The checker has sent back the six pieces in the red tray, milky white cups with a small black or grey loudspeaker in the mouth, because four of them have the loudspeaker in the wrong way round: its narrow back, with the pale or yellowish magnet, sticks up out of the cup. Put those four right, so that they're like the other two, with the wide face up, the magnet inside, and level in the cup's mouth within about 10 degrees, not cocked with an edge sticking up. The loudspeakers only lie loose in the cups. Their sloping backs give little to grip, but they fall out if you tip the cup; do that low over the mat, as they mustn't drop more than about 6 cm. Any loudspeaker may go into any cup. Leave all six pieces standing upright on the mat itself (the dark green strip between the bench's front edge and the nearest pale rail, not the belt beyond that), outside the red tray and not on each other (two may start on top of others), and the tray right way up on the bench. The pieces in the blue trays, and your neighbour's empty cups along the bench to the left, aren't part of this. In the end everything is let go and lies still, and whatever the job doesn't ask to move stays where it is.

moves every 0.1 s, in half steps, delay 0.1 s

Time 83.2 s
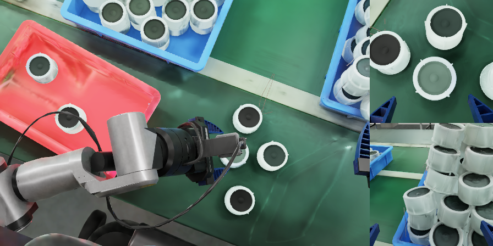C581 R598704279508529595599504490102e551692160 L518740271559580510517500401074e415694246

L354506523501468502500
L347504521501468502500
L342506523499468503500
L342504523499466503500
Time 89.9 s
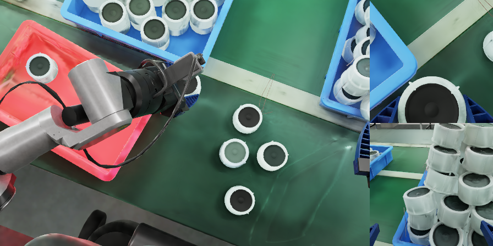C581 R598704279508529595599504490102e551692160 L503740309552580530550500413062e410689255

L497568499
L497570497
L497556497
L497542497
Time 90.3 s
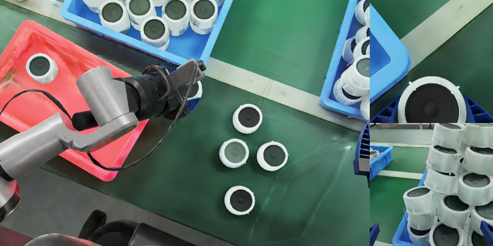C581 R598704279508529595599504490102e551692160 L503751309552580530550500413062e412691253

L497524499
L497514499
L499506498
L499504498
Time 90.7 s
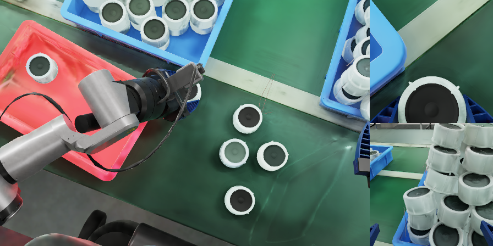C581 R598704279508529595599504490102e551692160 L503755309551580530550500414062e413692252

L499504498
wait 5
L500500500500502500514
L500500500500502500513
L498500501500500500510
